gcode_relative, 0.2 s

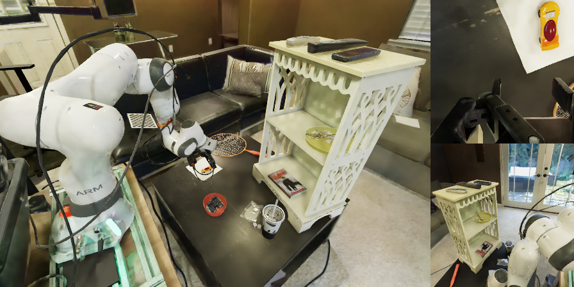R 533 315 101, 38 4 -92, 20 97 12, 59. Camera 83 -487 912, 41 70 -59, 86 -52 -2

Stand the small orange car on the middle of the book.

G91 G1 X-13.1 Y27.2 Z-18.1 A-2.2 B0.7 C6.8 S58.3
